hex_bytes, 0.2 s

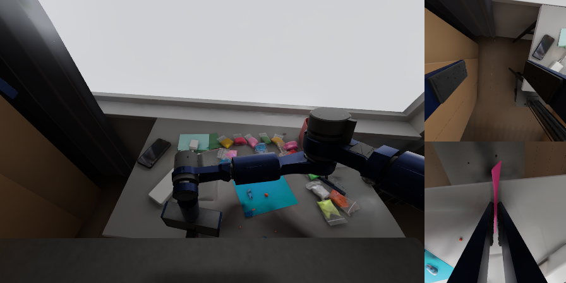R -50 632 156, 1 100 1, -98 0 19, 4. L -596 270 413, 0 98 18, 100 0 -1, 86. Base. Head 0 49. Camera 646, 0 75 66, 100 0 0

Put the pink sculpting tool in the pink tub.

81780079C8048097F4FFF800800800800800800000800800800800800
